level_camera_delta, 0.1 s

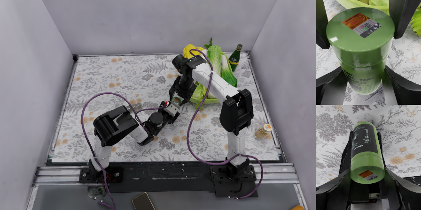R 74 814 508, -15 99 7, 86 17 -48, 49. L 58 887 512, 57 11 81, 78 22 -58, 49. Camera 950, -2 86 51, 100 2 0

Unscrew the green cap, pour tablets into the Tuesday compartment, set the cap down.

R498490497508455497457 L503494494498515500457
